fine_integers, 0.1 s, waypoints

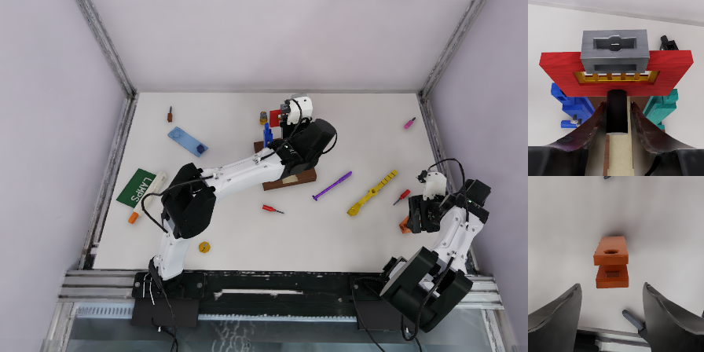R 174 -405 95, 50 8 -86, 17 -99 0, 55. L 407 -29 231, 94 20 -26, 21 -98 -1, 18. Camera -185 27 990, 49 1 -87, 1 -100 -1
17350,-40474,9458,-29814,-2591,-8051,5490,40668,-2866,23101,-23799,-2390,-18172,1793

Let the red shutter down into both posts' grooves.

17306,-40522,9440,-29879,-2572,-8102,5472,40773,-3042,21713,-23800,-2568,-18366,0
